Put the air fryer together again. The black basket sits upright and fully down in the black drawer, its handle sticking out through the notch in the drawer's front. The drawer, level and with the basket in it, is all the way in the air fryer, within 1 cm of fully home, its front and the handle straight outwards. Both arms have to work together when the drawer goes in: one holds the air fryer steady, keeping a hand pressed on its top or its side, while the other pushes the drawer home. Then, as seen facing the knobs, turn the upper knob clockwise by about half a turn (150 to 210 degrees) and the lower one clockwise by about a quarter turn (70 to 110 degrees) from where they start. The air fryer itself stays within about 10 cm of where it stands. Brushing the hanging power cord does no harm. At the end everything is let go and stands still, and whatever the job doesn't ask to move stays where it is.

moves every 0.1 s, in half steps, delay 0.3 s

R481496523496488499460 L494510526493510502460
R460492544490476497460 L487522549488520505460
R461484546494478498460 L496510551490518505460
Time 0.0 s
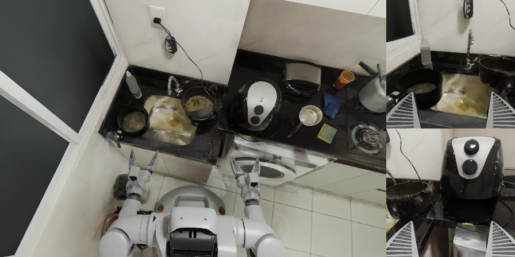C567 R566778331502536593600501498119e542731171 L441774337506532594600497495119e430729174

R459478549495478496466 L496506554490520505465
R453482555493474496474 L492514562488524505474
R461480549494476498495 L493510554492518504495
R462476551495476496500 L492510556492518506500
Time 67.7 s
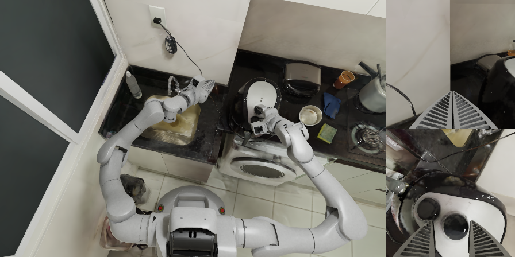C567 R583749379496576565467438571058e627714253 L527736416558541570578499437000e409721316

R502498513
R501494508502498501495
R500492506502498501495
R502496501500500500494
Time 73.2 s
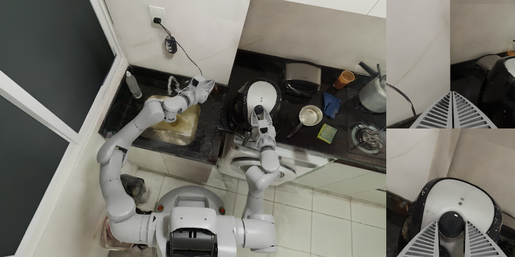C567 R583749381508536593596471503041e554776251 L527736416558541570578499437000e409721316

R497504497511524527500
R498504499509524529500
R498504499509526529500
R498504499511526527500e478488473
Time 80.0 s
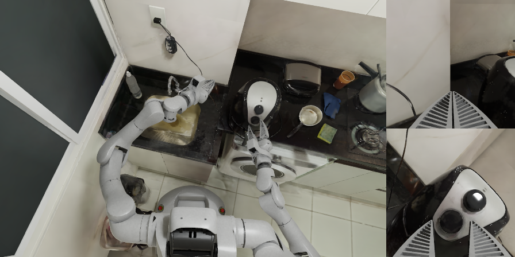C567 R581761369504531595571433519057e601752211 L527736416558541570578499437000e409721316

hold
R498502506
R498504512
R504504514
R505504512500500500500
R507504511
R504504511
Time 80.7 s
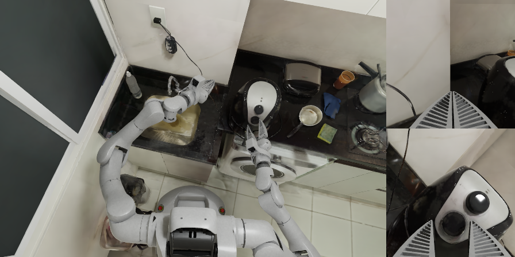C567 R579762370504531595572433519057e602753212 L527736416558541570578499437000e409721316

R501504511
R501504508
R502502504500498500495
R500500503500498500495
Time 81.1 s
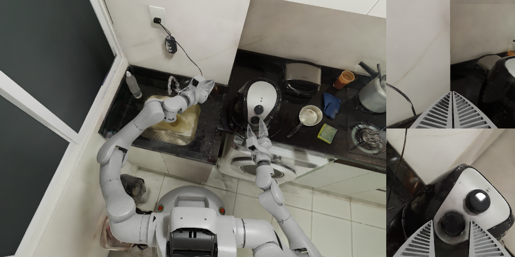C567 R580763372504531595572433519057e602754214 L527736416558541570578499437000e409721316

R503500500500500500494
R503500500500500500494
R503500500500500500494
R503500500500500500494
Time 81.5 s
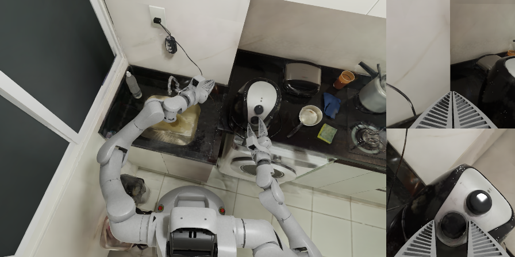C567 R580763373503531595572433520051e602754214 L527736416558541570578499437000e409721316

R500500500500500500494
R500502500500500500494
R498504499499500502495
R498504499
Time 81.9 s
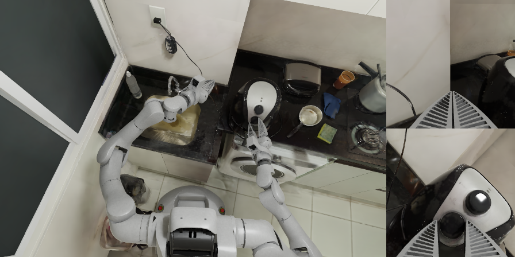C567 R581763373503531595571433520042e602754214 L527736416558541570578499437000e409721316

R498504499
R498504499500500500507
R498504499
R498504499
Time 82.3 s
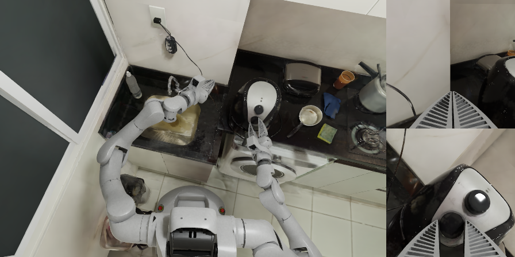C567 R581762373503531595572433519040e602754214 L527736416558541570578499437000e409721316

R498504499
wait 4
R498504499501508514500
R497504500505516528500
R497504500507520535500
R498506499509520536500
R498506499507520538500
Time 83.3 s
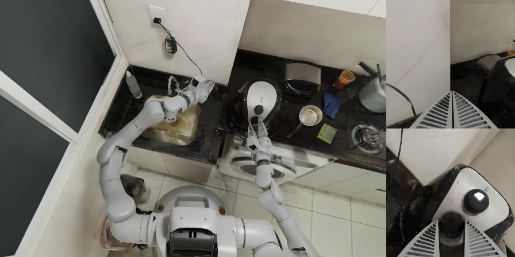C567 R581762373505530595576437516040e599756214 L527736416558541570578499437000e409721316

R497506500507518538500
R497504500509518536500
R498506499509520536500
R498506499509520536500
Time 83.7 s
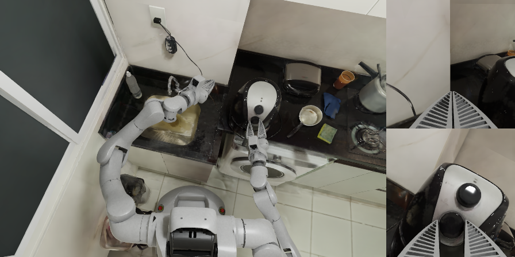C567 R581762373511525596590457501040e585765213 L527736416558541570578499437000e409721316

R499504502509520536500
R499504502509520536500
R500504500509520536500
R498504499509518536500
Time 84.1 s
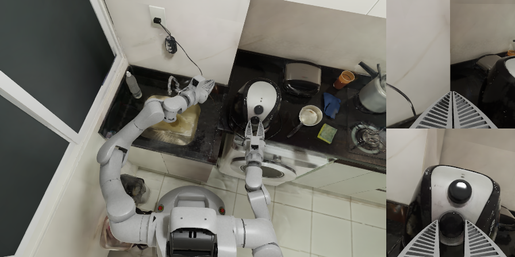C567 R581762372518523596597481486040e569770212 L527736416558541570578499437000e409721316

R500504500509520536500
R499504502509520536500
R499504502509520536500
R500504500509520536500
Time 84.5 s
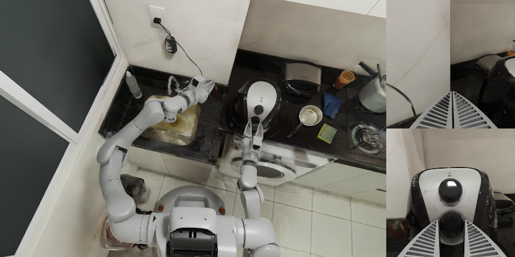C567 R581762372525522594596506473040e553771214 L527736416558541570578499437000e409721316

R500504500509520536500
R500504500507520535500
R500504500507520535500
R500504500509520536500e473494516
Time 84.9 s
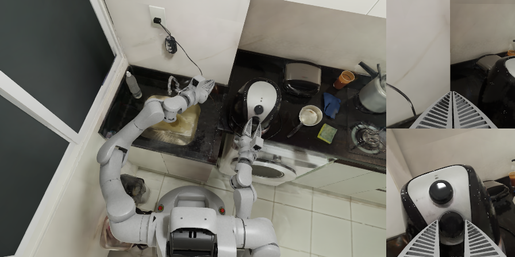C567 R581762372533523592587531461039e539770216 L527736416558541570578499437000e409721316

R502504501509520536500e487500515
R502504501504512520500
R502504501500504506500
R502506501
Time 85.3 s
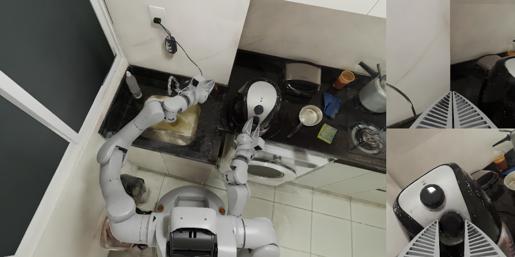C567 R581762372539526588570554453039e529768219 L527736416558541570578499437000e409721316

R502506501
R502506501
R502506501
R502506501
R500506500
R502506501498500499519
R502506501498500499519
R503500500500500500512
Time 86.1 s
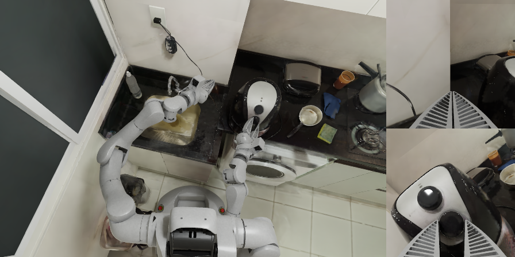C567 R581762372540527588565559452039e529768220 L527736416558541570578499437000e409721316

hold
hold
hold
hold
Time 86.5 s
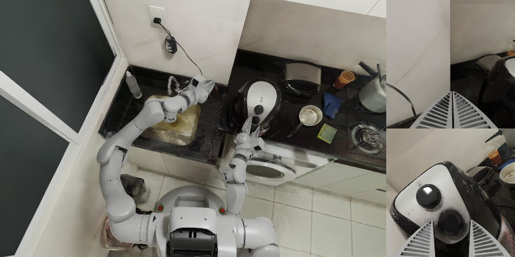C567 R581763373540527588565558452057e529768220 L527736416558541570578499437000e409721316

R494494485
R488492474
R488494471
R492496475e519498471
R494498479e521500476
R493498484
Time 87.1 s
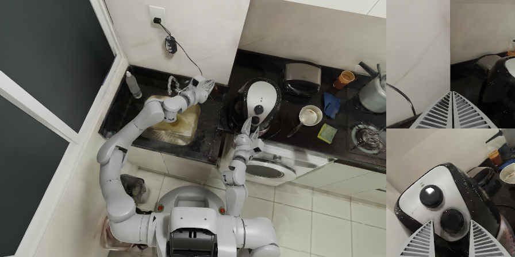C567 R579762370539527588566559453057e529767217 L527736416558541570578499437000e409721316

R493498486
R495498488
R496498486
R498498487
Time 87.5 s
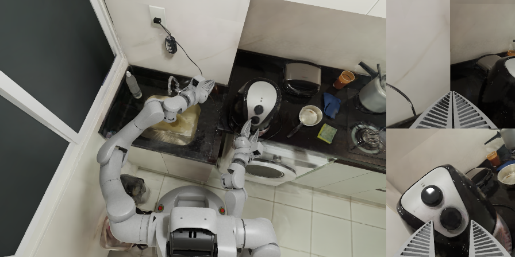C567 R578761367540527588566558452057e531766213 L527736416558541570578499437000e409721316

R498500487
R499500492
R500500494
hold
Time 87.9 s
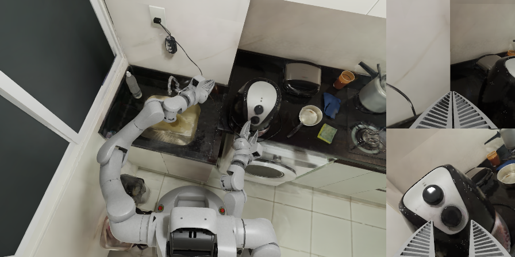C567 R577760365540527588566559452057e532766211 L527736416558541570578499437000e409721316

hold
hold
hold
hold
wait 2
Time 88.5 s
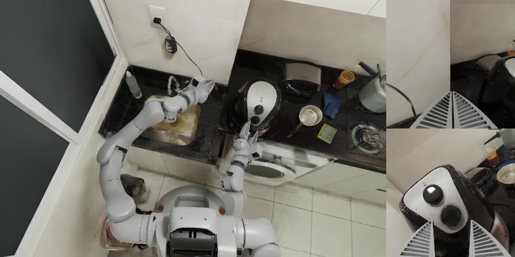C567 R576760364540527588566558452057e532765210 L527736416558541570578499437000e409721316

L500500500500500500540
L500500500500500500540
L500500500500500500540
L500500500500500500523
L500500500500500500513
L500500500500500500505
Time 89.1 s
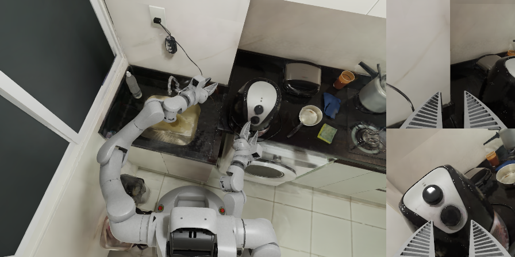C567 R577760364540527588565558452057e532765210 L527736416558541570578499437040e409721316

hold
hold
hold
hold
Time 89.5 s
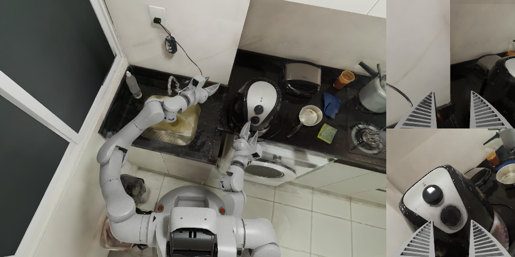C567 R577760364540527588565558452057e532765210 L527736416558541570578499437057e409721316

hold
hold
hold
hold
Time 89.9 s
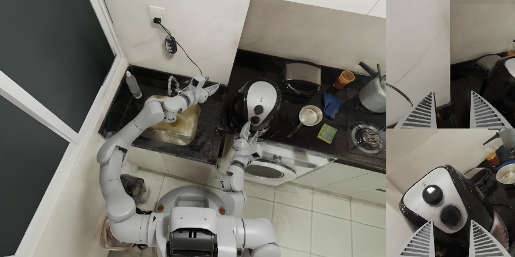C567 R577760364540527588565558452057e532765210 L527736416558541570578499437057e409721316

hold
hold
hold
hold
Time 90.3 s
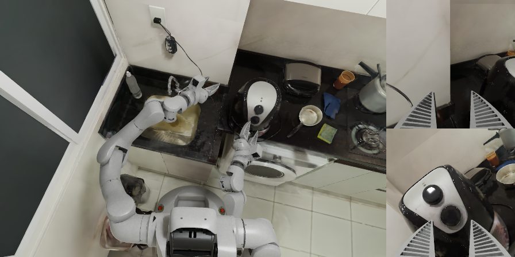C567 R577760364540527588565558452057e532765210 L527736416558541570578499437057e409721316

hold
hold
hold
hold
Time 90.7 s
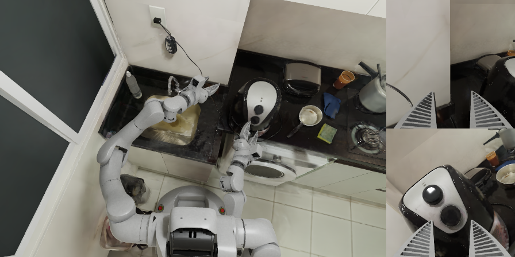C567 R577760364540527588565558452057e532765210 L527736416558541570578499437057e409721316

done
